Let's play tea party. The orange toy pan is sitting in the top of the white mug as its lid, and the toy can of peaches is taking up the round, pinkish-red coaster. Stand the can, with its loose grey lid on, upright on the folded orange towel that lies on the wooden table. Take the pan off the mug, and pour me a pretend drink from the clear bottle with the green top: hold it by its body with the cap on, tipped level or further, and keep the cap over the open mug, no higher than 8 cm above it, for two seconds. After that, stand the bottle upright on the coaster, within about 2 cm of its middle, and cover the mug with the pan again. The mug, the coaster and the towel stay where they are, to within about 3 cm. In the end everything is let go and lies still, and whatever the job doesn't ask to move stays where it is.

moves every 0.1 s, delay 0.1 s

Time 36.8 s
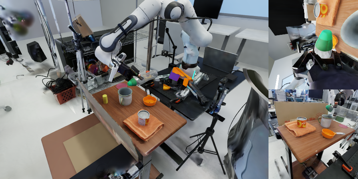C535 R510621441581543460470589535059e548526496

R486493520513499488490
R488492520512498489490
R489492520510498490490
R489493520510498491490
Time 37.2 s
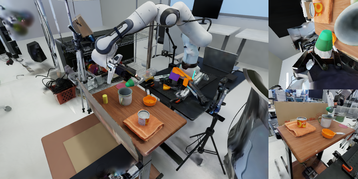C535 R507621443585538463479588544059e544533496

R489493520510499491490
R491493519509498492490
R493492517507498494490
R495492515505498496490
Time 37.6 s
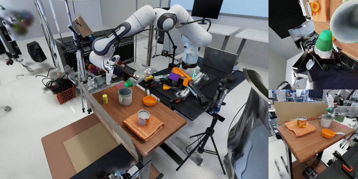C535 R505622445587535465485586549059e541539497

R497491514504498497490
R498490513504498497490
R498489513504498497490
R498491511503499498490
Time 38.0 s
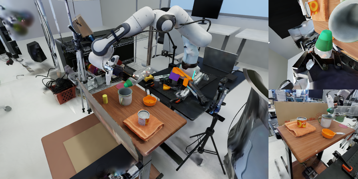C535 R504621446588534466486585550059e540541497

R498495508
R499498504
hold
R502501499
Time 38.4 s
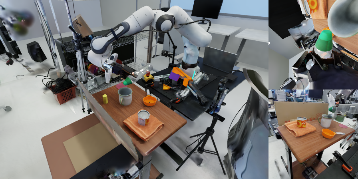C535 R503619449588534468487584552059e539541498

R502501498
R502500498
R501500498
hold
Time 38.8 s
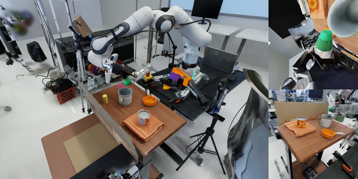C535 R504620449589533468487584552059e539541498

hold
hold
hold
hold
hold
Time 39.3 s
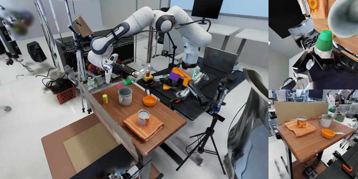C535 R504619449589533468487584552059e539541498

hold
hold
hold
hold
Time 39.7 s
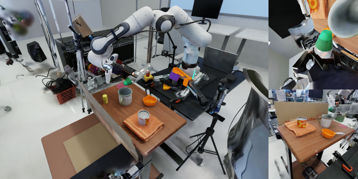C535 R504619449589533468487584552059e539541498

hold
hold
hold
hold
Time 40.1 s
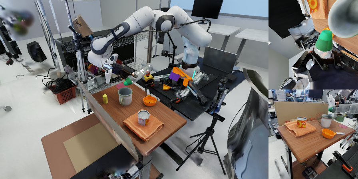C535 R504619449589533468487584552059e539541498

hold
hold
hold
hold
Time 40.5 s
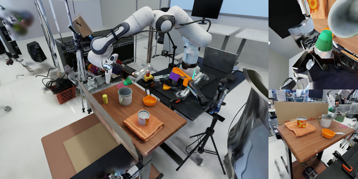C535 R504620449589533468487584552059e539541498

hold
hold
hold
R498499504497500504490
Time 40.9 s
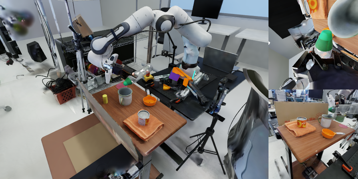C535 R504620449589534468487584552059e539541498

R495499508494500508490
R492498513489500514490
R491496518486500518490
R491494520484500521490
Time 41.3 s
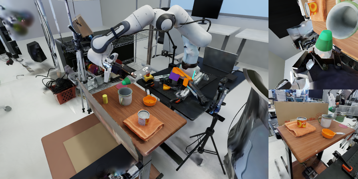C535 R501621450585540466479586547059e541538499

R492492521483500521490
R494492521482500521490
R495493521482500521490
R496495522482501521490
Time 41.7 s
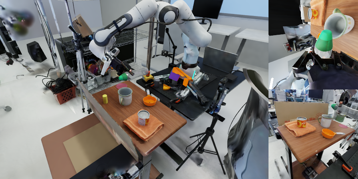C535 R495620455575552459460585534059e545528502

R496495521482501521490
R496495520482501521490
R495494518482501521490
R495493516481501521490
